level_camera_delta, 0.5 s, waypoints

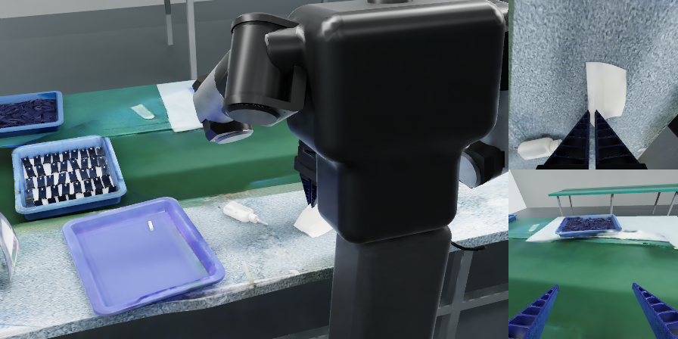R 253 750 1567, -43 27 86, 90 3 44, 103. L 140 836 1274, 1 100 0, 62 -1 -79, 9. Camera 888, 0 50 86, 100 0 0

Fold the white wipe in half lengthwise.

L532501460500500500491
